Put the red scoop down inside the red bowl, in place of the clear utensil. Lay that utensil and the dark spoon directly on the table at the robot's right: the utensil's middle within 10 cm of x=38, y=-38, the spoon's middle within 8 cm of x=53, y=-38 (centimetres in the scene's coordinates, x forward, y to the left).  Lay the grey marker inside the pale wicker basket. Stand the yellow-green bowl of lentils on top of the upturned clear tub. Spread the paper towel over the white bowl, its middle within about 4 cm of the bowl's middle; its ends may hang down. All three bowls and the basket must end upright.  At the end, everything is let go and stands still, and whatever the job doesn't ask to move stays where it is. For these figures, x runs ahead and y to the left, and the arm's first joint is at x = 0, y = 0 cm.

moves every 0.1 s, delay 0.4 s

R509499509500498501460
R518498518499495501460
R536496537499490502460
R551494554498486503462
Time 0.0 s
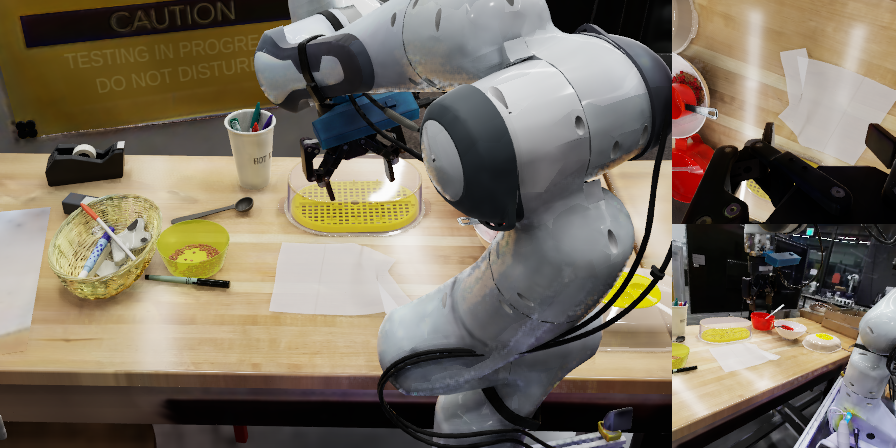C536 R510684520518598504406519472087e545592410

R562493568498483504471
R566492575497481504481
R567493578497480503490
R566493580497480503500
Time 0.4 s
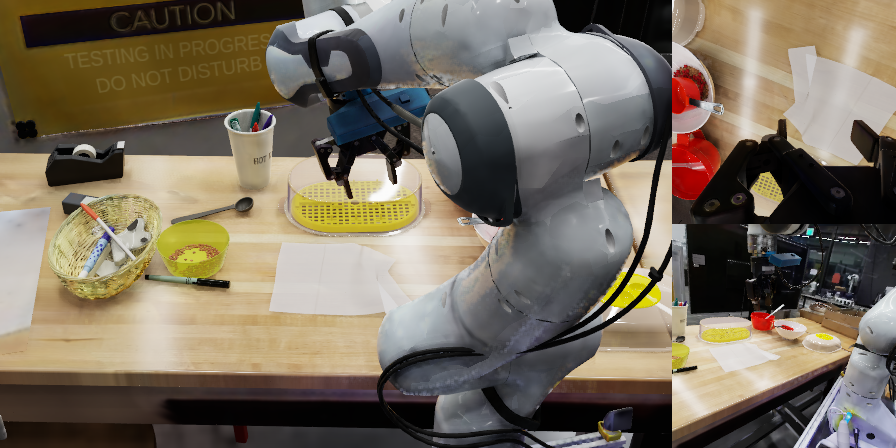C536 R515684524517599504407517467060e545592412

R566493581497480502500
R566493581497479503500
R564493581497479503500
R563493581496480504500
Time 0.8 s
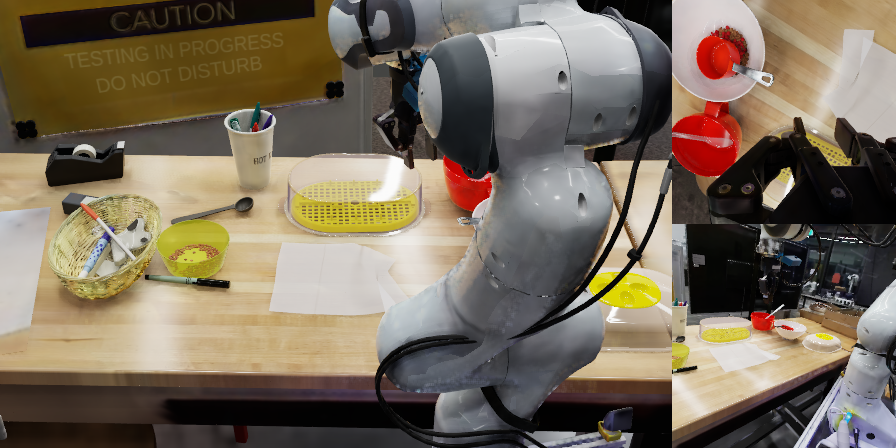C536 R537681544510599504415510449036e546590425

R563492580496480505500
R562492579495480505500
R554493570496482504500
R546494562496485503500
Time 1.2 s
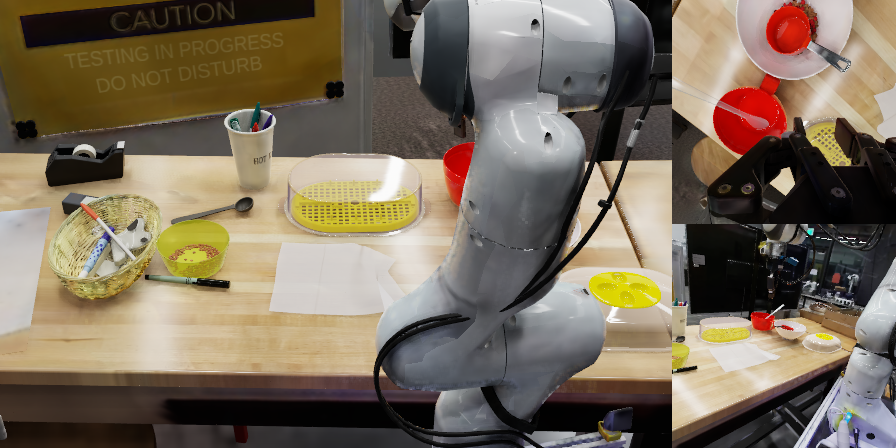C536 R555680562507600504425508434036e546590442

R528495544497490503500
R513495529498493502500
R504494517499496502500
R500493510500497502500
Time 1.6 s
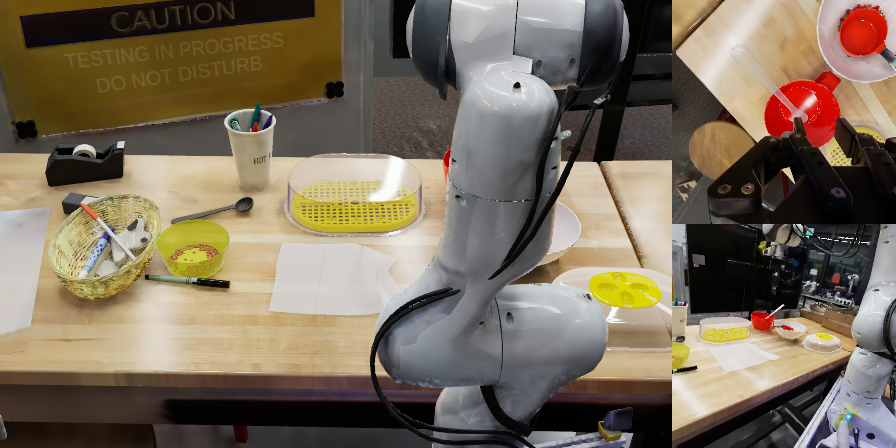C536 R574678581503600502438503422036e546596462

R500492506
R500493504
R501495504
R502498503
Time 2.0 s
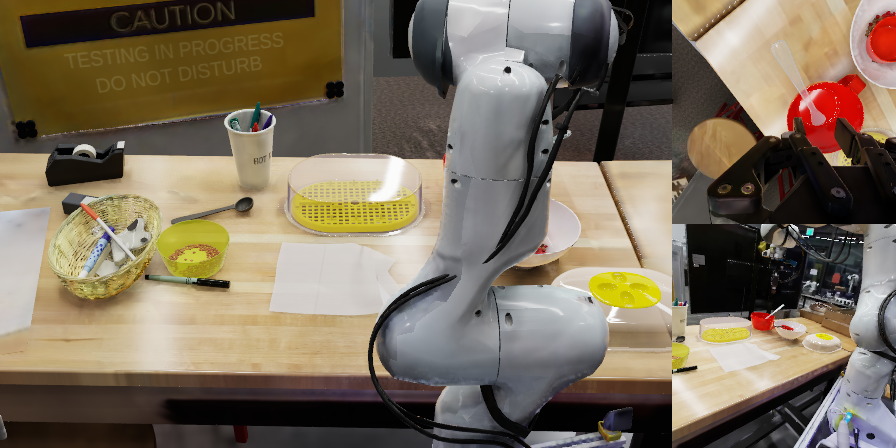C536 R579679589502600500443501418036e548601473

R502501502
R501502501
hold
hold
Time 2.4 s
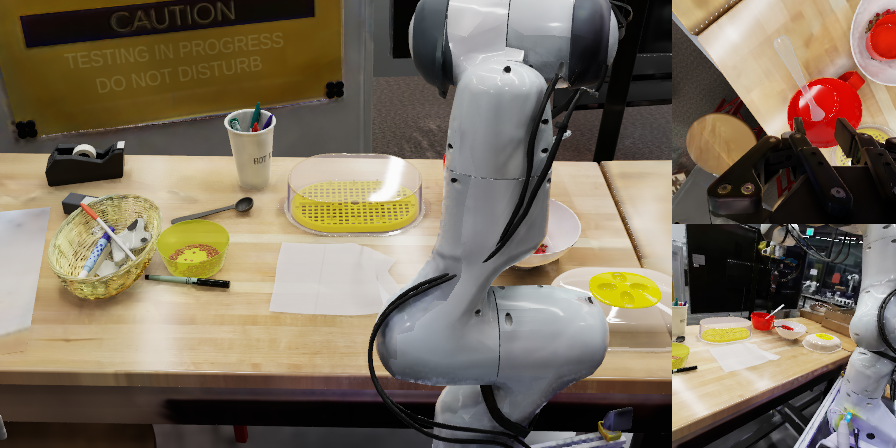C536 R578677590500600500444500417036e548602474

hold
hold
hold
R500505498498497495500
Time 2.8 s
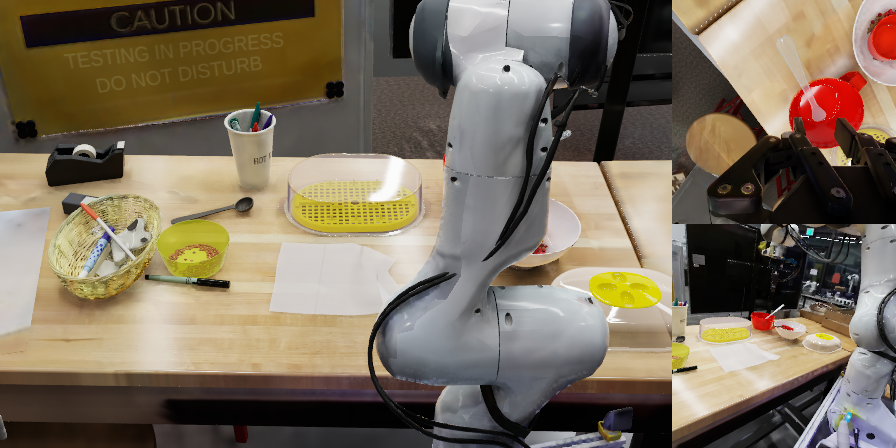C536 R579677591500600500444500417036e548602475

R500510498496494491500
R502522496493487482500
R502531496490481475500
R502539496489477469500
R502542497489474467500
R503538498490474468500
R504532498490475470500
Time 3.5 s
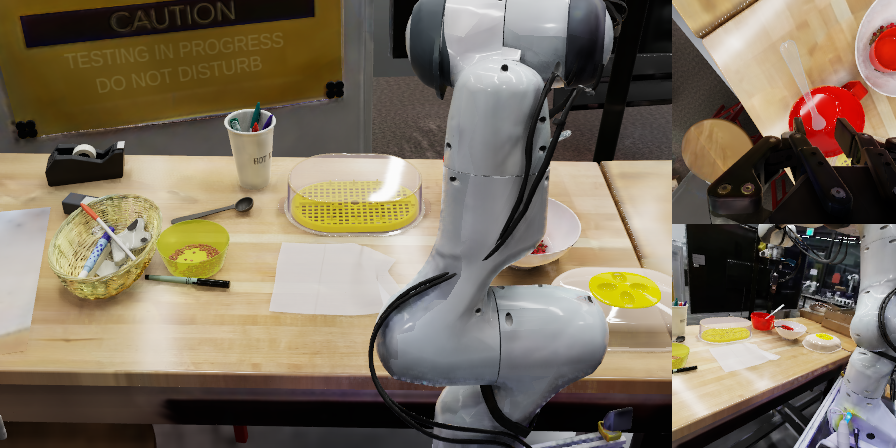C536 R579680590509600496450501413036e546603476

R508531498494482478500
R512533498498488485500
R516531498501493491500
R518528497503496495500
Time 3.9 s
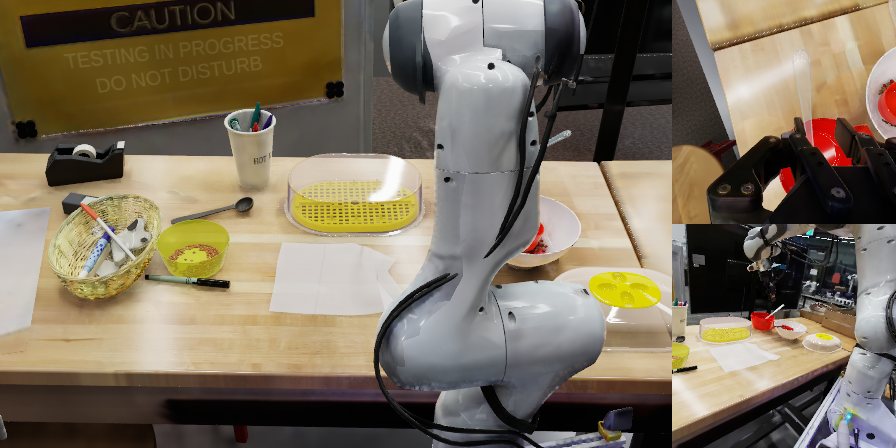C536 R580693589545588489477499403036e540605479

R515523498503498497500
R512519499504498498500
R509515500504499498500
R507512500504498498500
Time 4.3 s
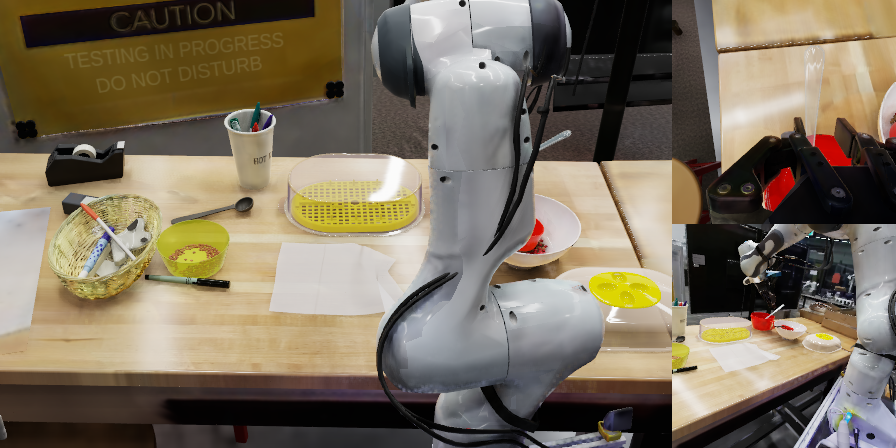C536 R583701588555583489485497401036e538607481

R504509501504499498500
R502506501504498498500
R500504501504499497500
R499503501504499497500
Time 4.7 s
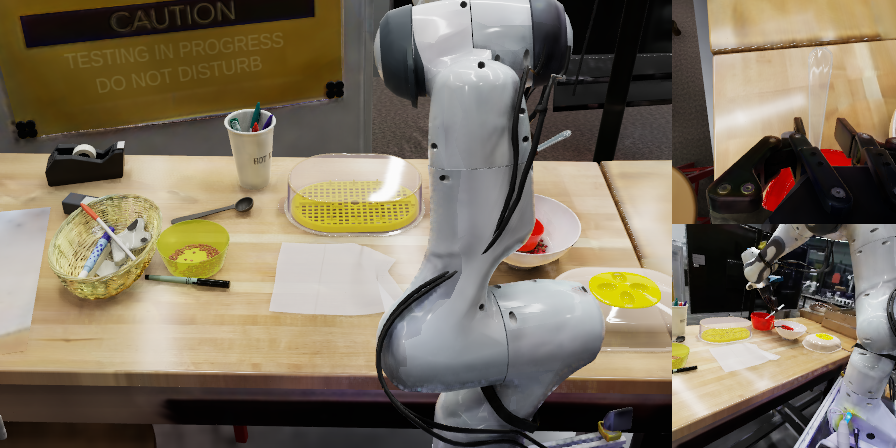C536 R587706587555582489486497401036e539608482

R499503501504499498464
R499503501503498498464
R498503500502499498467
R497501499502499499477
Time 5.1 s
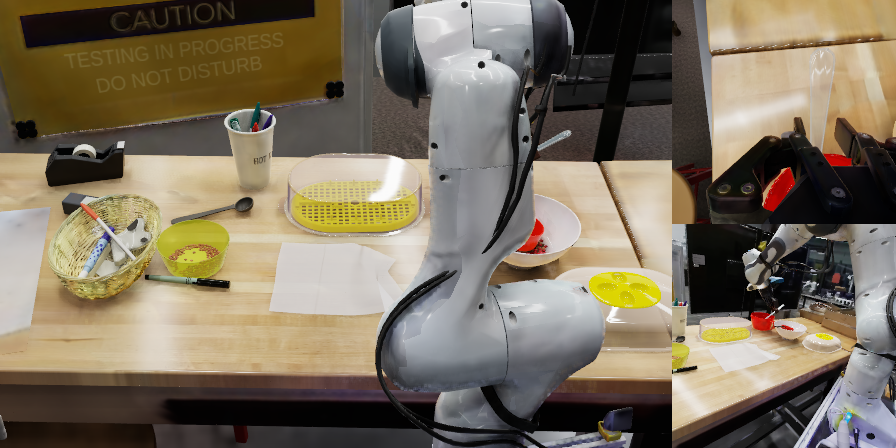C536 R588707587556582489486497401036e539608483

R496499499501499500486
R496499499501500501490
R497499498500500501490
R498498498500500500490
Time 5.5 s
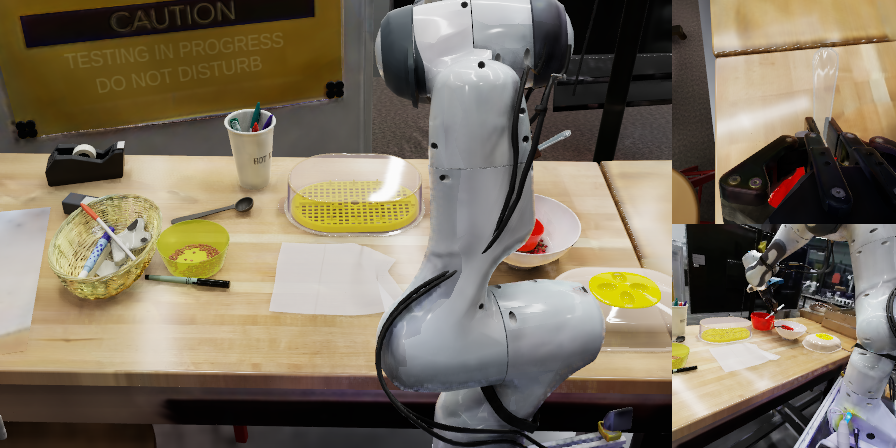C536 R588708588558581492487499401010e539608483

R499498499
R500498499
hold
hold
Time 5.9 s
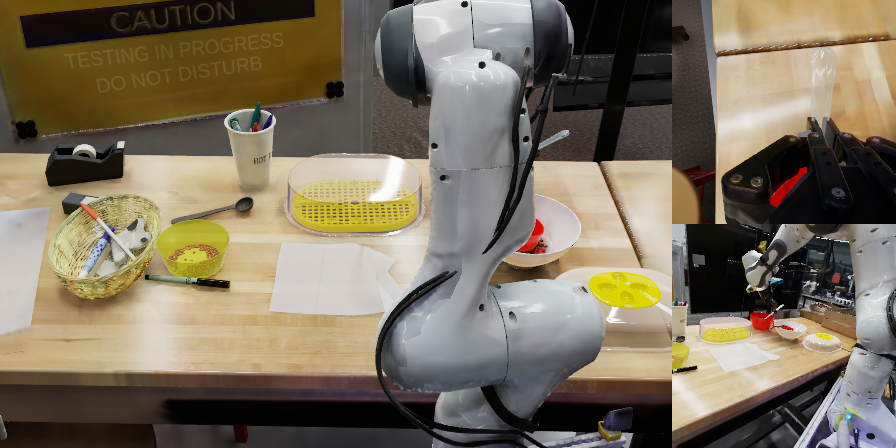C536 R588708588558581492487500401010e539608482

hold
hold
hold
hold
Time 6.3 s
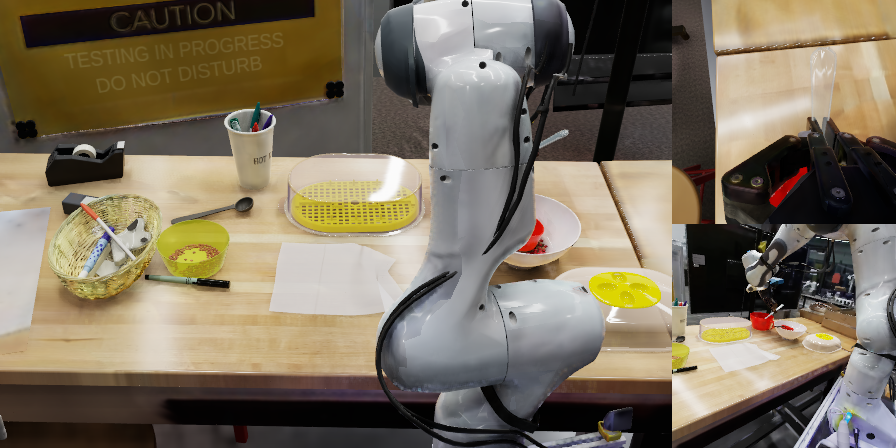C536 R587708588558581493487500401010e539607481

R508491499
R515483498
R522472496501500508490
R526463495501500516490
R524464494502499523490
R519466495503499527490
R514475494504503524490
R509482493504508520490
R510491487504516514490
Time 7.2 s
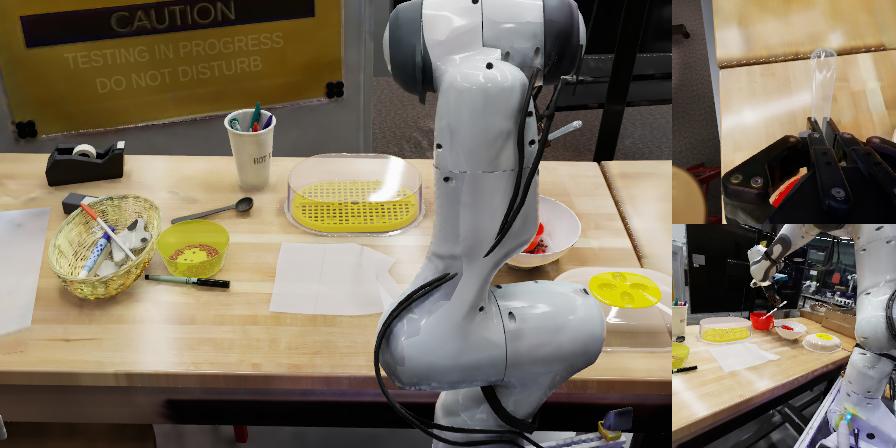C536 R593701586552585493486501401010e542605478

R511496480504521511490
R513502476505527510490
R514506473505532510490
R515512468506536510490
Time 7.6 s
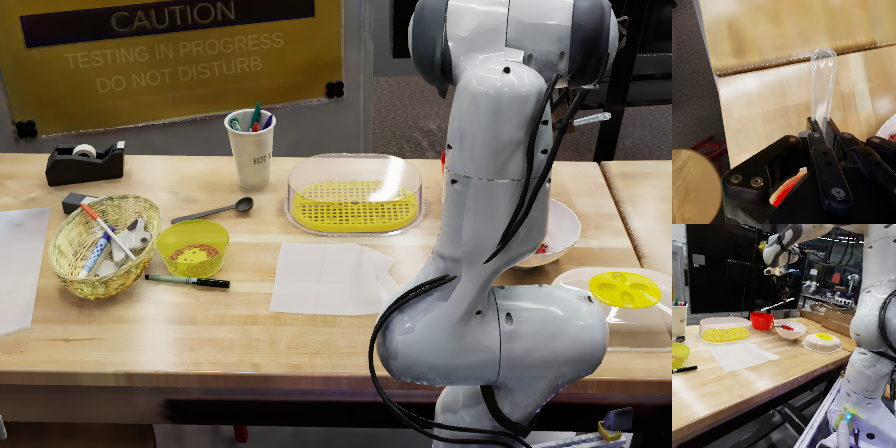C536 R600692583533594496479503402010e548601472

R516517466506538510490
R516521466507540510490
R516524468508541510490
R516528471509541509490
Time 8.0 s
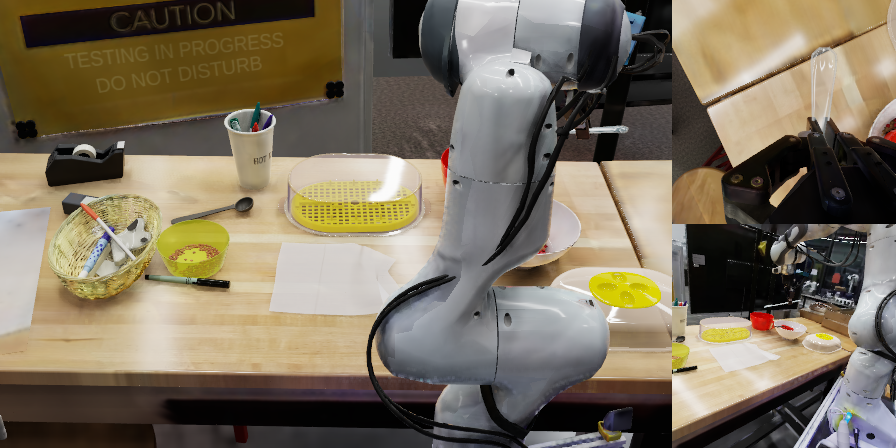C536 R606693576525597493453506412010e550600470

R517532472510541509490
R515535476510540508490
R513537479510540508490
R509539485508531507490
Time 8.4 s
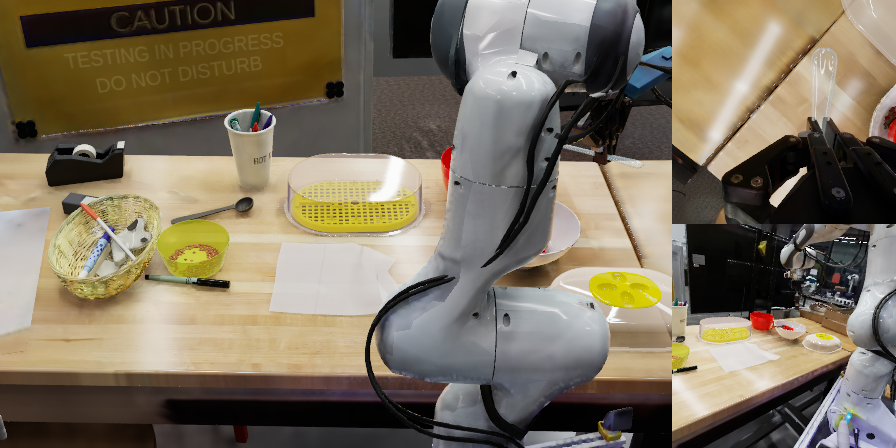C536 R613700564513599491418505443010e553598467

R506541490506522505490
R504540498505513503490
R503540503503507502490
R503535507502504501490
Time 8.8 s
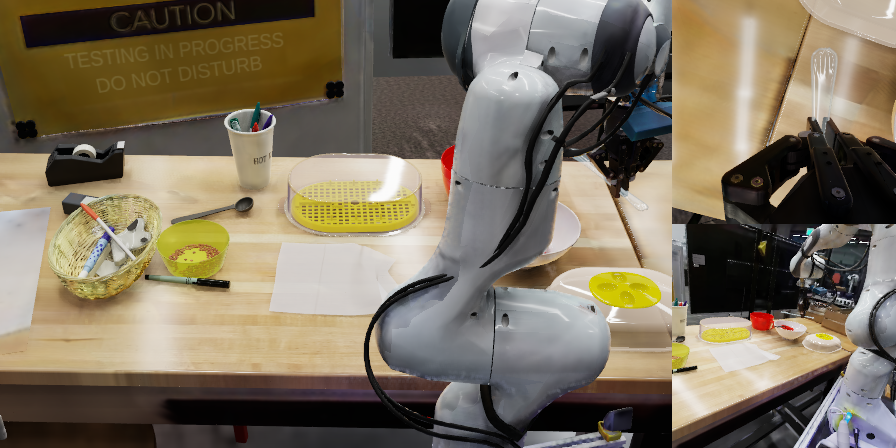C536 R618710556504600495403503475010e555598466

R504531509502503501490
R504525510
R504521510
R504517509
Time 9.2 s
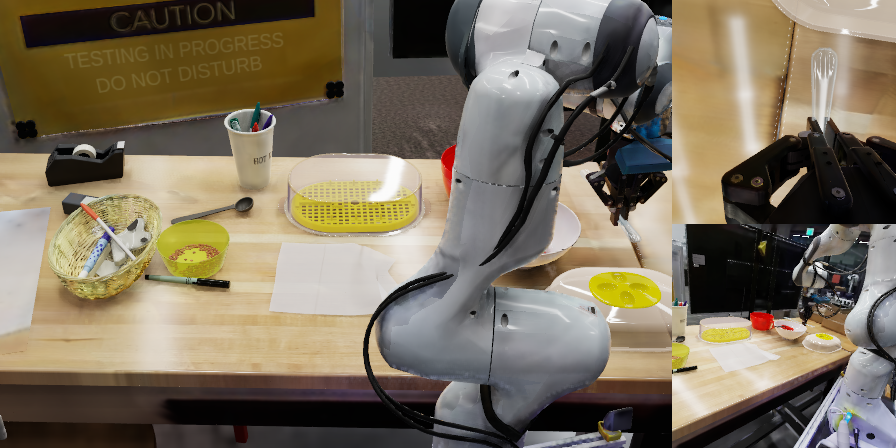C536 R618721552501600498401501488010e556599467

R505515509
R505511508
R505508508
R505506508
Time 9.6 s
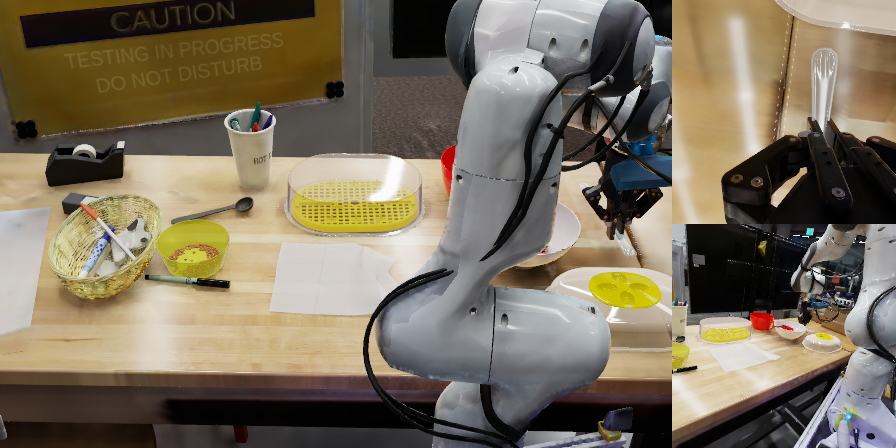C536 R618727552501600498401501490010e557601470

R504505508
R504505508
R504505507
R504504506
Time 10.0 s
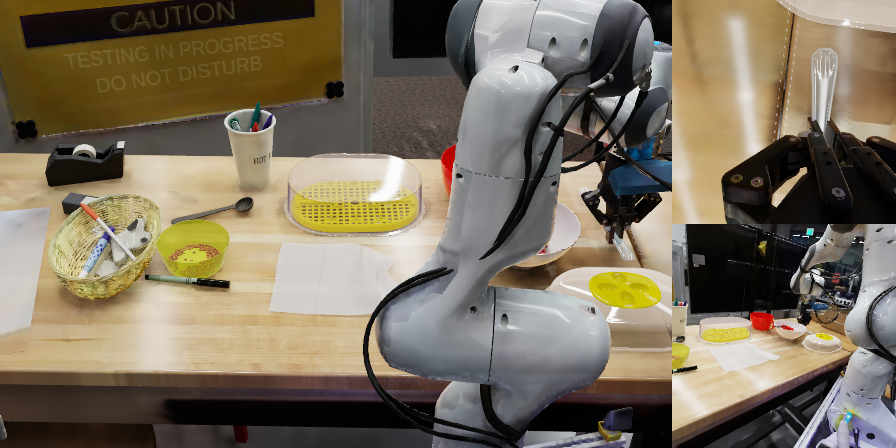C536 R618729552502600498400501490010e557602472

R504502505
R503500505
R502499503
R500498501
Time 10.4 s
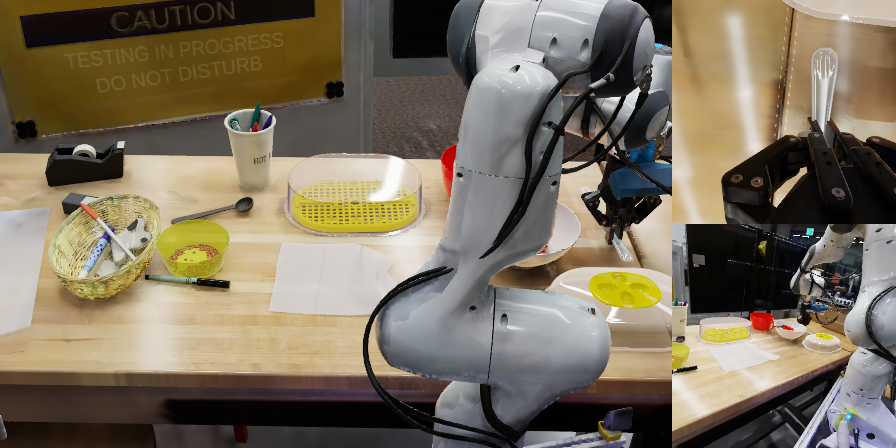C536 R619730553500600499400500491010e557602472

hold
R499499499
R499499498
R499499498
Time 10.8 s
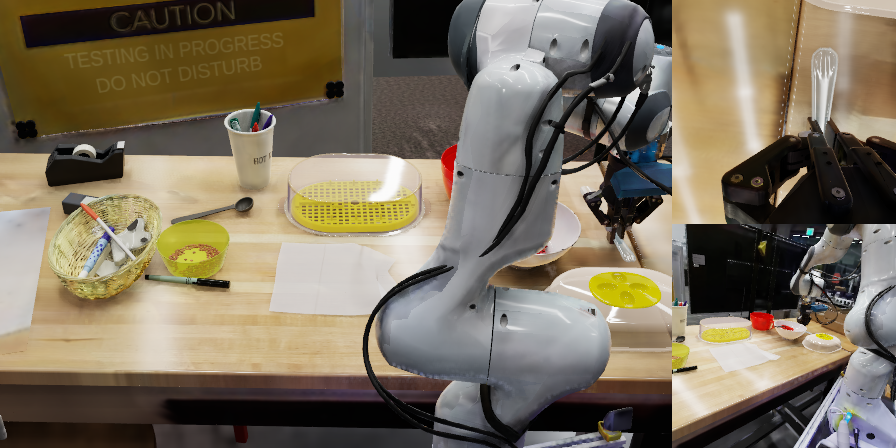C536 R620731555501600500400501490010e558603474

R499499498
R499499498
R499499498
R499499498
R499499498
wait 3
R500499500500500500516
R500499500500500500516
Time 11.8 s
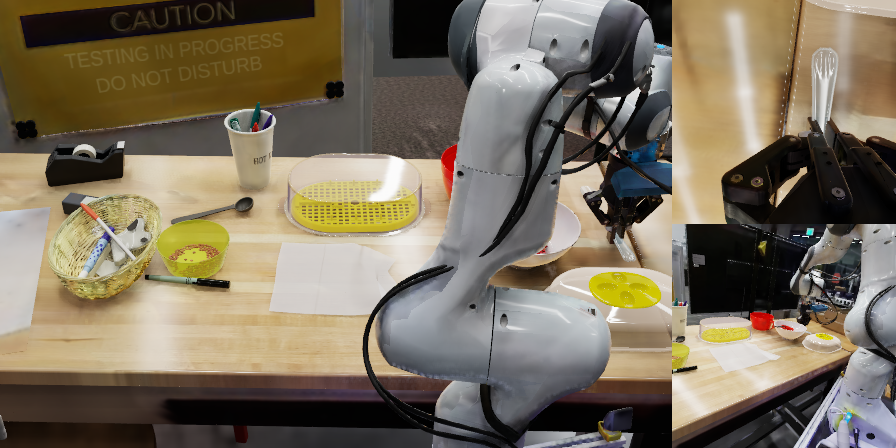C536 R620731555500600500400500490010e558603474

R500499500500500500516
R500499500500500500508
hold
hold
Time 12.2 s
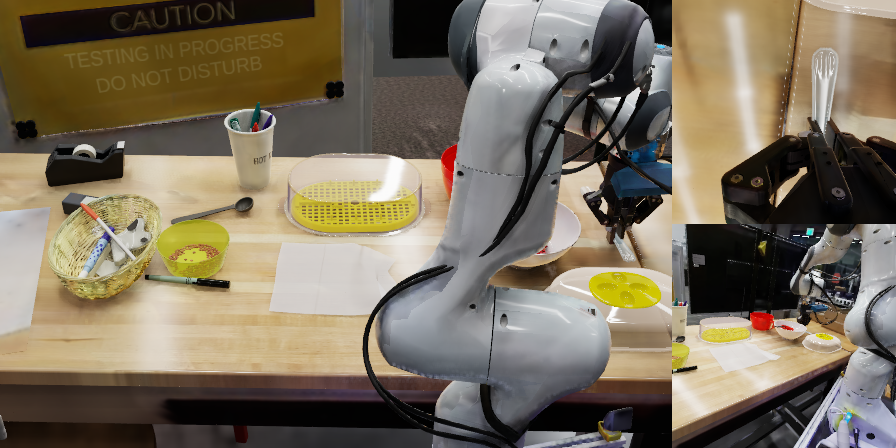C536 R619731555500600499400500490019e558603474

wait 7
R500488499
R500477499
R494459498500498500500
R489445497500496499500
R482447495499485498508
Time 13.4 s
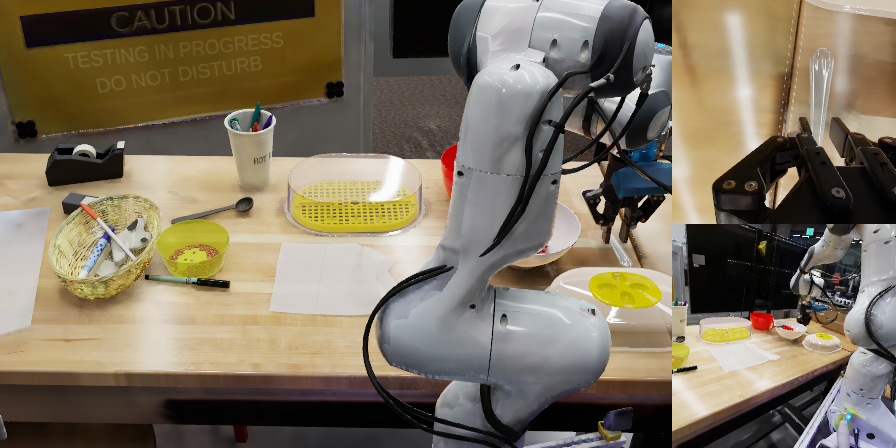C536 R619730555500600499400500490026e558603473

R476456493500476498508
R464466492500467498505
R455474489499462499500
R450479487499459498500
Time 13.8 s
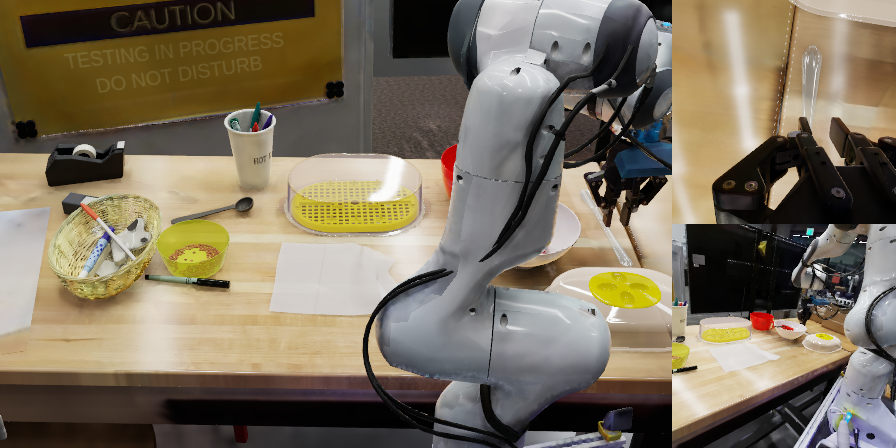C536 R618719555499600500401499487028e557600468

R450481487500458498500
R452483486500458498500
R453484485500458499500
R457487486500457499500
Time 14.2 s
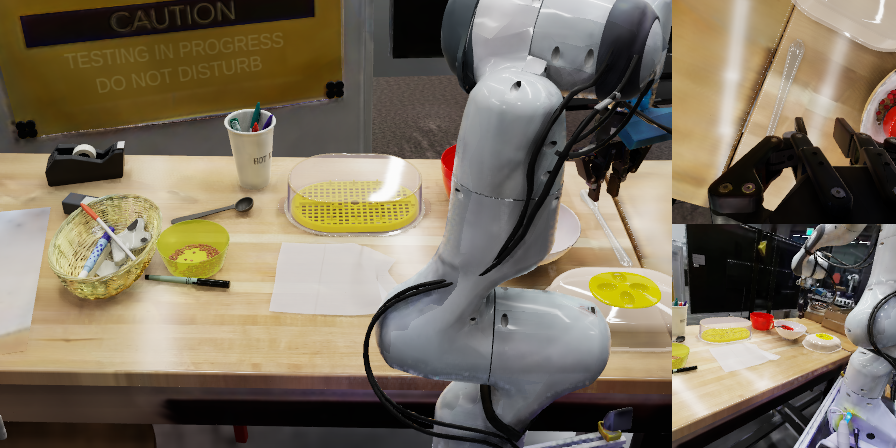C536 R608707555499600500410499456034e554595458

R459489487500457498500
R457490487501457498500
R454490487501457498500
R448490486501458498500
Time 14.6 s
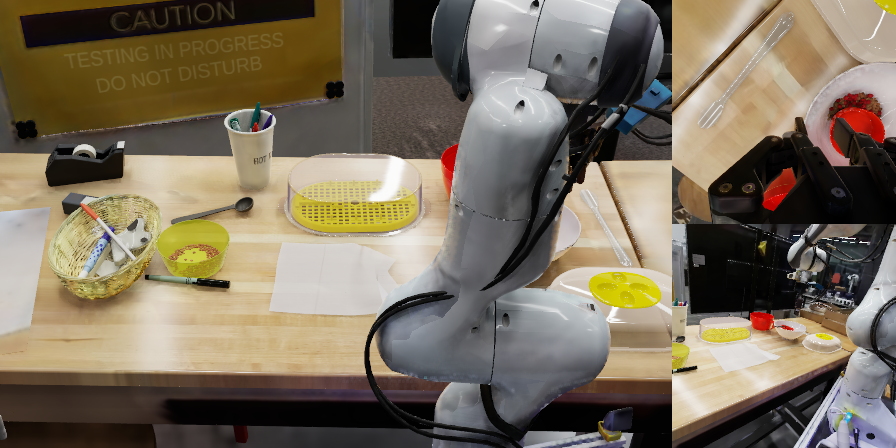C536 R594701553499600500437499423034e551592449

R443489486501458498500
R450492487501464498500
R458495488501469498500
R476499490500480498500
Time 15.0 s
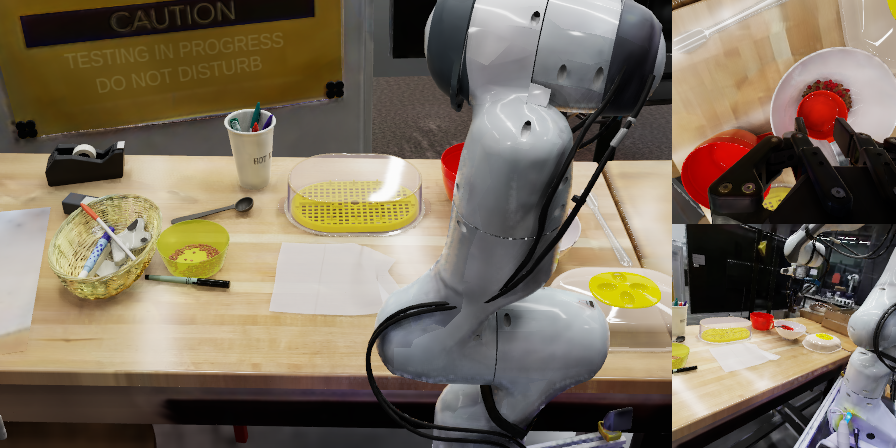C536 R581696550499600500476499403034e549590441

R489502493500489498500
R498504495500495498500
R501505497500497498500
R501505497
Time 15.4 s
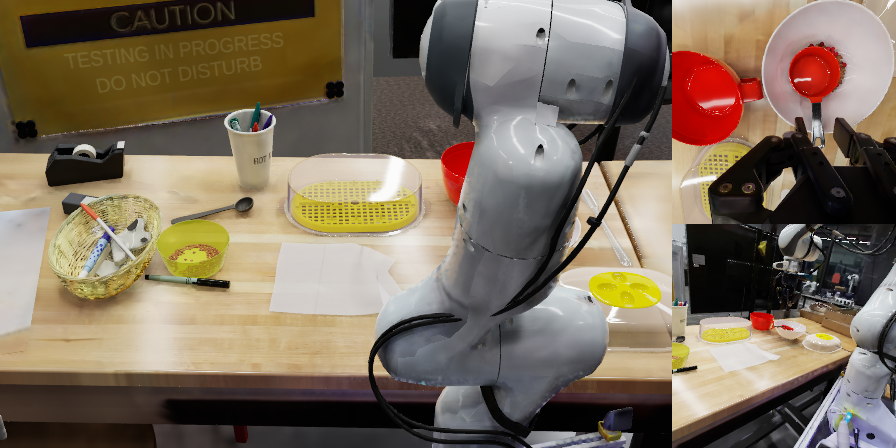C536 R565693548499600500511500401034e547590435

R501505498
R500504499
R499502500
hold
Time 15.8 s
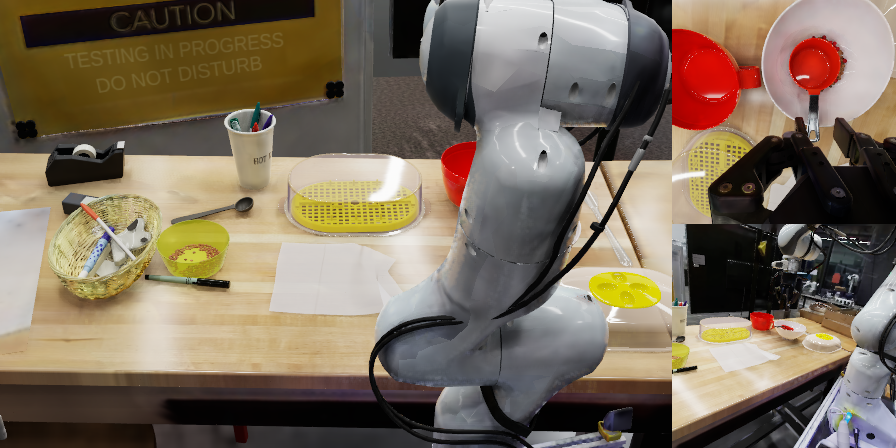C536 R564692547499600500517500401034e547589433

R500500502
R501500502
R501500502
hold
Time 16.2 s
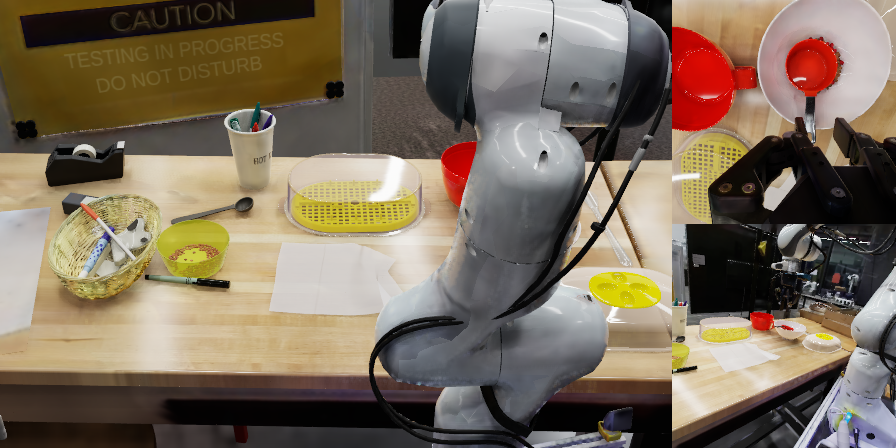C536 R564693546501600499519498402034e547589433

hold
hold
hold
R499513499501501498500
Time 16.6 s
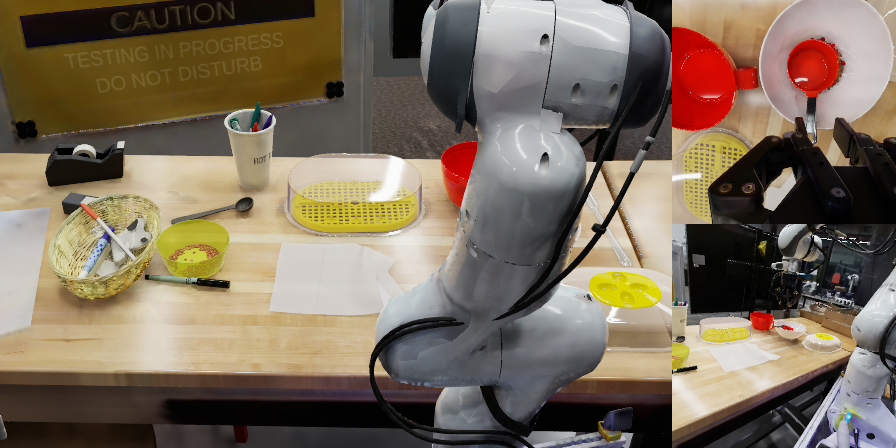C536 R564693546501600500519500402034e548589432

R498525497501500497500
R497538495501500495500
R496546494500500494500
R497544496500501495500
R499541499499501497500
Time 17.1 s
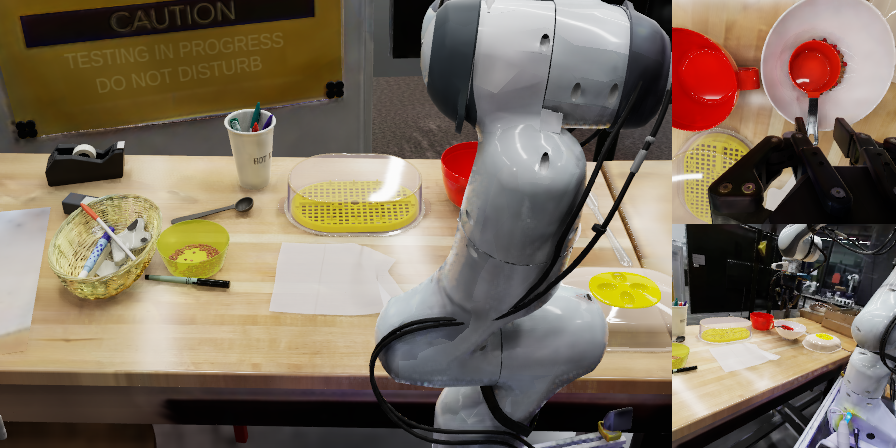C536 R564695546502600501519501402034e548589433

R501533501
R502527503
R503521504
R503517504
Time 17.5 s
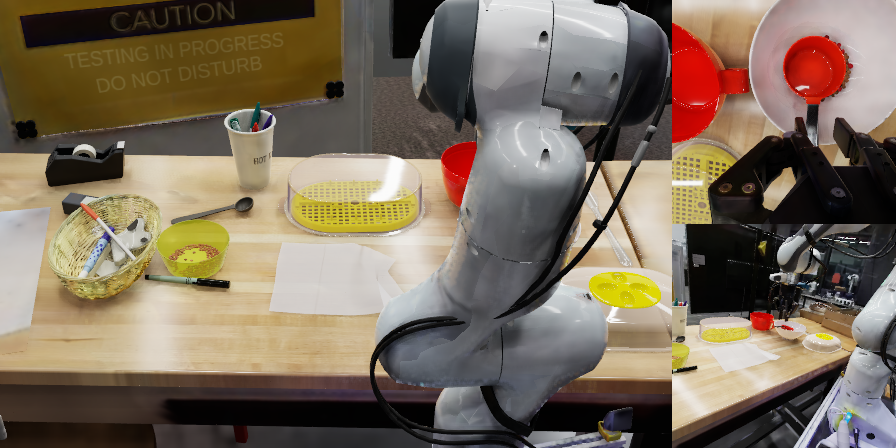C536 R563706544506600502520501402034e547589434

R503512504
R503508504
R503506503
R503504503
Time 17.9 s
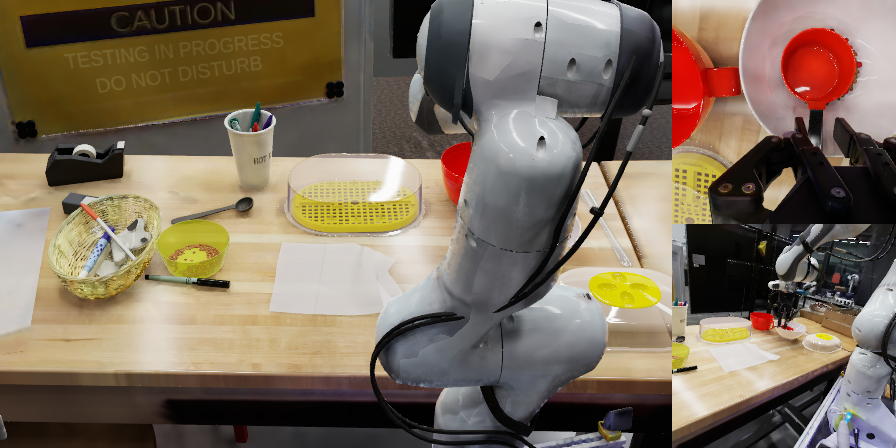C536 R563713543507600502521501402034e547590438

R503504503500502499466
R503504503500502499466
R503504503499502499470
R503504502499501500479
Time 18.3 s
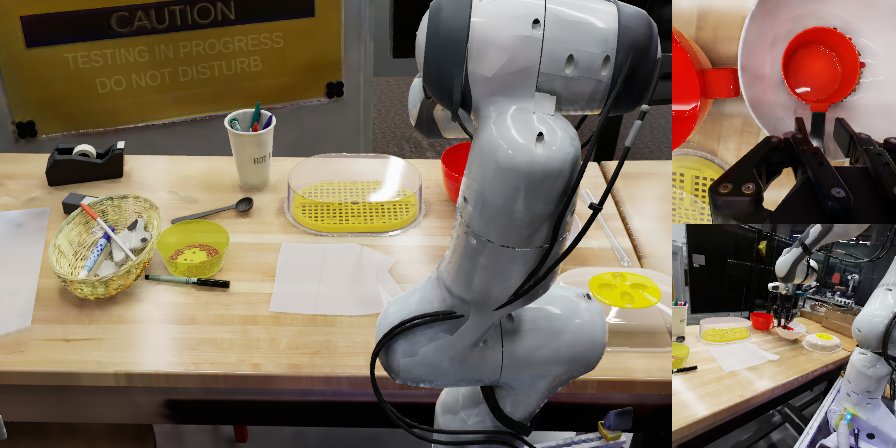C536 R563715544507600502521501402034e547590439

R503502502499500500486
R503502502499500500486
R502502502499500500486
R502502501
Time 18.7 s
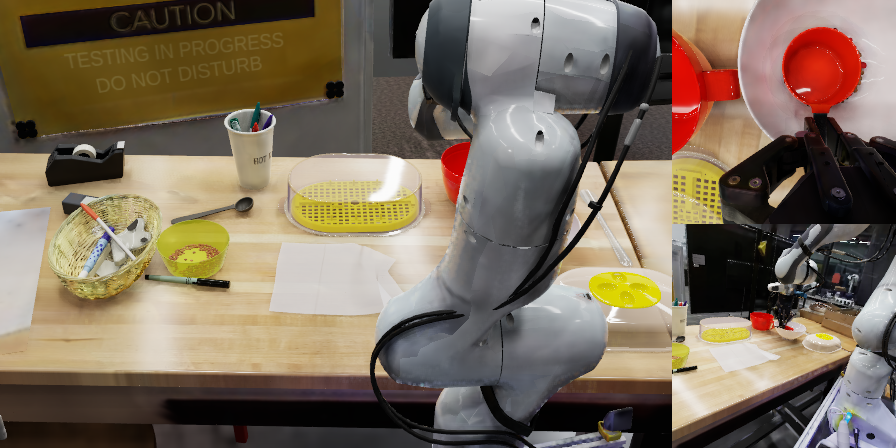C536 R563715544507600502519501402015e547590440

R501502501
R500502500
R500502500
R500502499
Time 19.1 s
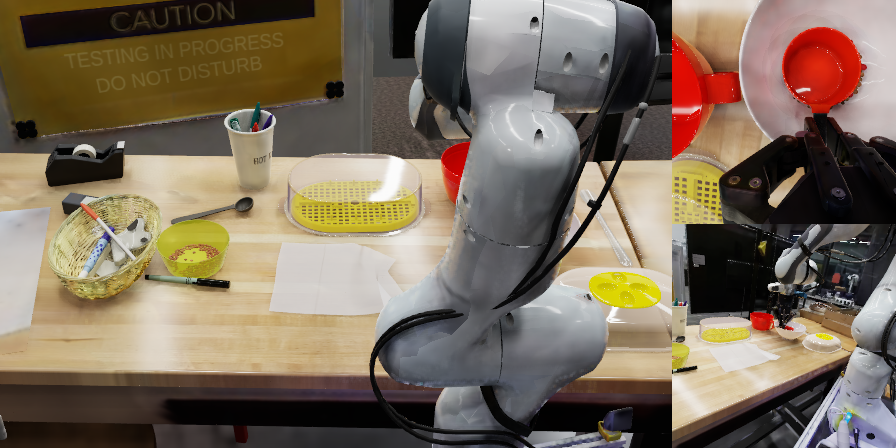C536 R563715544507600502519501402015e547590440

R500502499
R500502499
R500502499
R500502499
R500502499
R500502499
R500502499
R500491499
R500480499
R499460504
R497440508
R492430524499501504490
R487428536500502508490
R481440554499503511490
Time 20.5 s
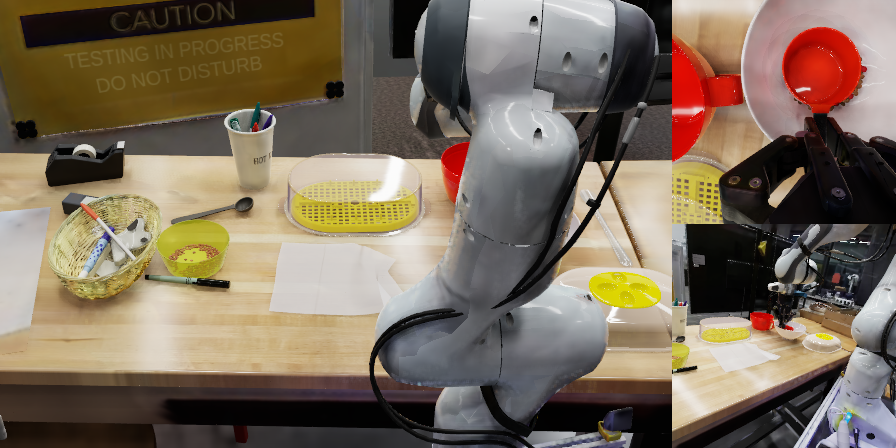C536 R564714545508600502518500402015e547590440

R477454567498503513490
R476475577497502514490
R476492583496501514490
R479511574496500512490
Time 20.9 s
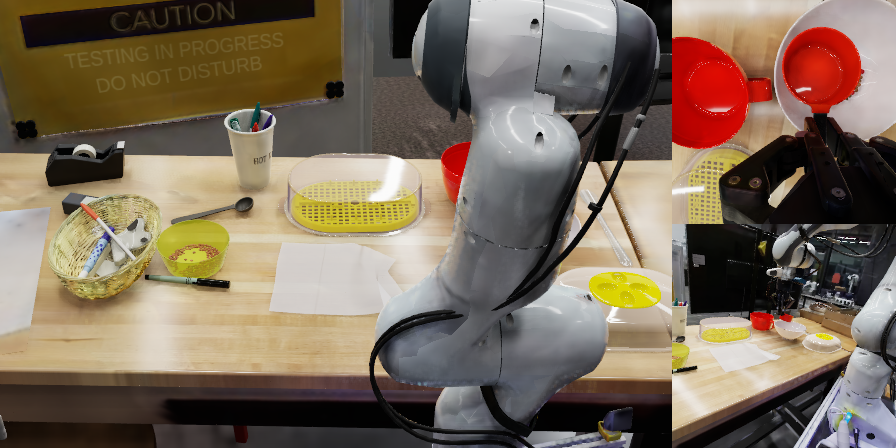C536 R564698553506600502516501401015e546590441

R483523564496499510490
R488533542497498508490
R491536525498498506490
R493529513500497505490
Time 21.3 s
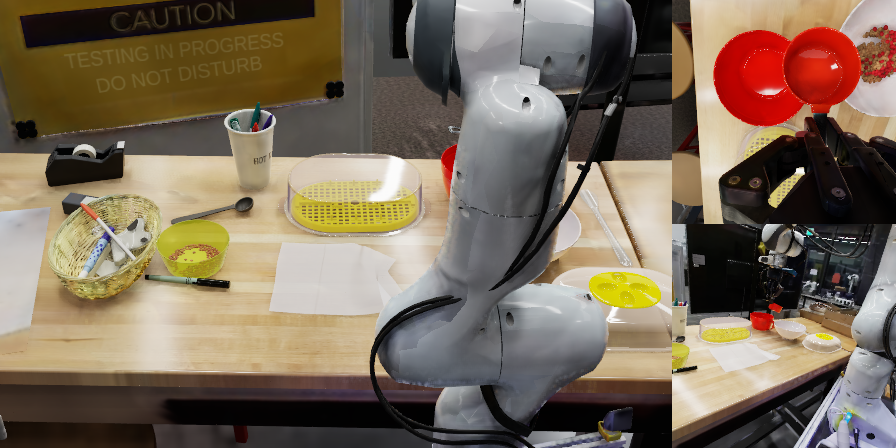C536 R558690573494600502509502400015e545594456

R493521508502497504490
R492512506503497504490
R492507504503497504490
R491503503503497504490
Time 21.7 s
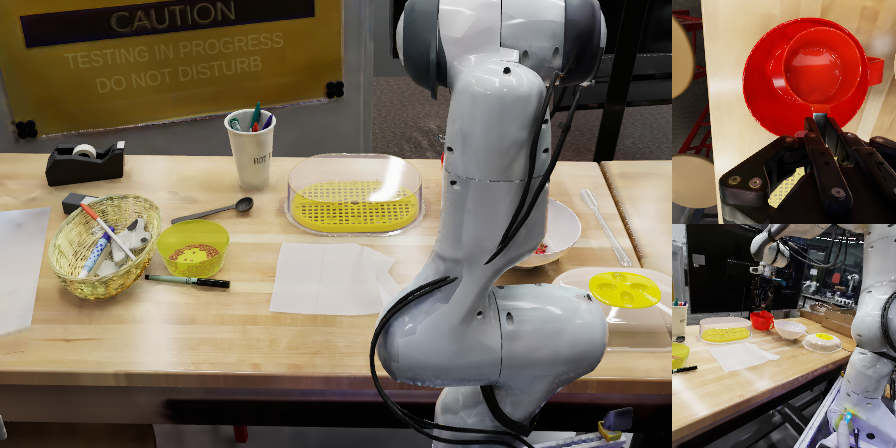C536 R556705585490599497508498400015e544601473

R492501502503498503490
R492498501503498503490
R492497500503498504490
R491497500503498504490
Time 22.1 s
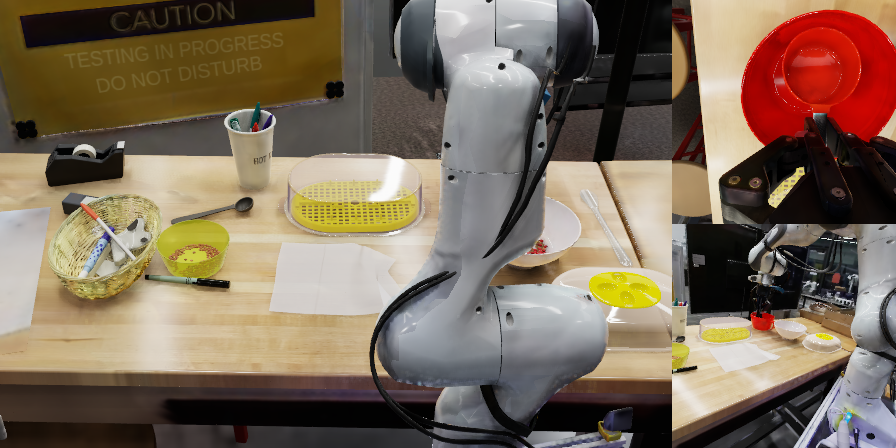C536 R557714586490599496508497400015e544604478

R491497500503498503490
R491497500503497503490
R491497500503497503490
R491497500503497503490
R491497500503497503490
R491497500503497503490
R491497500503498503490
R491497500503498503514
R491497499503498503512
R491497499503498503512
R491495499503498503500
